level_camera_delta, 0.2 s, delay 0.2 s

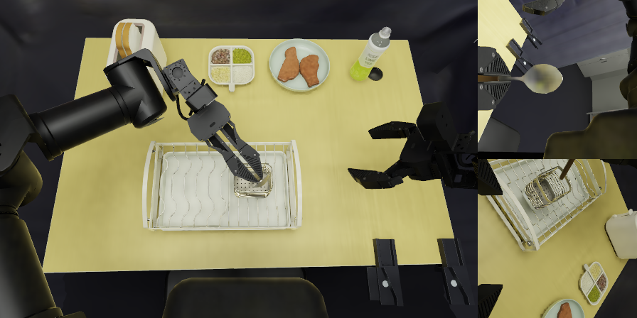R 267 633 228, -58 76 31, 55 8 83, 108. L 37 590 164, 64 40 -66, -76 22 -61, 7. Camera 870, 1 95 32, 100 -1 0

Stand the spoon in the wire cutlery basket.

R500500500500500500500 L501547508500500500493
